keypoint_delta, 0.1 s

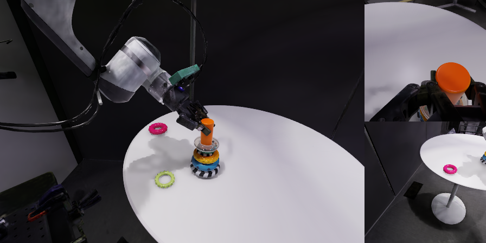R 79 259 427, 74 57 -36, -44 0 -90, 40. Camera 428, -1 48 88, 100 2 0

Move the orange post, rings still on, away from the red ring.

R500499502485500468514500528
